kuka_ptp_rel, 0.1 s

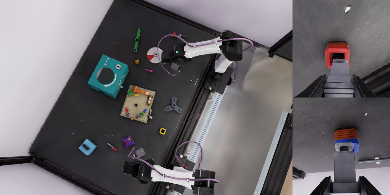R joints 20 90 55 -68 33 -62, 225 -323 83, -1 -58 -82, 100 -7 5, 25. L joints 18 66 42 -67 0 56, 153 350 77, -1 -1 -100, -63 -78 1, 25. Camera 192 275 1369, 9 -20 -98, -90 -43 0

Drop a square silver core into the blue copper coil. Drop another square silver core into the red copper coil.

R: PTP_REL {A1 -0.35, A2 0.10, A3 -0.41, A4 0.59, A5 0.94, A6 -0.98}
R: GRIP(0.0)
L: GRIP(0.0)
